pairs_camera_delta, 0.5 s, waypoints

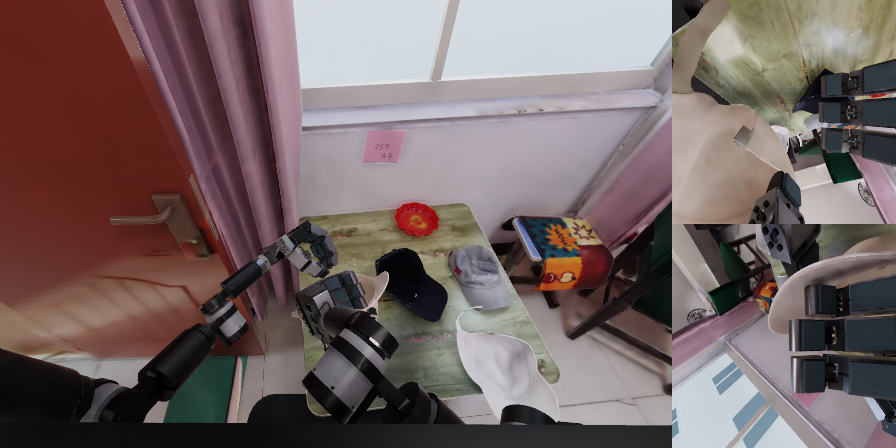R 73 174 687, 87 -29 40, 49 45 -74, 0, tips -113 -76 121, -89 -85 107, -57 -91 105, -34 -107 99. L -25 120 866, 66 75 3, 18 -19 96, 54, tips -111 60 135, -115 121 136, -91 141 136, -68 160 129. Base. Camera 1076, 0 -66 -75

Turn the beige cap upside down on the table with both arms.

R: position x=-1 y=-1 z=-2 rotation rx=+0.0 ry=+0.3 rz=+1.7 thumb thumb_x=+0 thumb_y=+0 thumb_z=+0 index index_x=+0 index_y=+0 index_z=+0 middle middle_x=+0 middle_y=-1 middle_z=+0 ring ring_x=+0 ring_y=+0 ring_z=+0 | L: position x=+2 y=-2 z=+4 rotation rx=+0.0 ry=+0.2 rz=-0.3 grip=-1 thumb thumb_x=+0 thumb_y=+0 thumb_z=+0 index index_x=+1 index_y=-1 index_z=+0 middle middle_x=+0 middle_y=+0 middle_z=+0 ring ring_x=+0 ring_y=+0 ring_z=+0 | base forward=+0 left=+0 turn_left=+0.0
